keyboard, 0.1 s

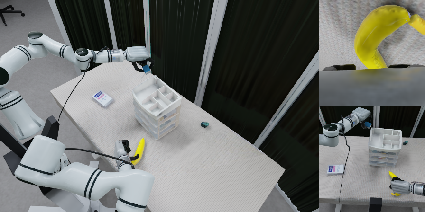R -122 911 469, 52 82 26, -75 29 59, 51, tips -19 89 124, -34 130 143, -33 83 87, -45 85 69, -60 79 59. L -62 680 819, 37 93 -2, 90 -35 26, 30, tips -11 94 118, 6 120 146, 14 81 85, 30 85 76, 47 83 69. Camera 967, 0 76 64, 100 0 0

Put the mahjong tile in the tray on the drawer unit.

R> a4 r1 s5 i2 e4 l2 z8 L> d12 f4 s16 i1 e3 x30
